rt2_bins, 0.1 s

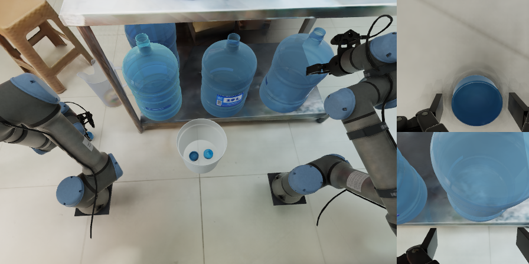R 378 -535 530, 49 2 -87, 1 -100 -1, 88. L 387 623 21, -1 3 -100, -88 -48 0, 76. Camera -167 -26 1181, 43 -2 -90, -5 -100 0

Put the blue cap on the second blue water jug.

0 128 128 128 128 128 128 0 128 128 128 128 128 128 137
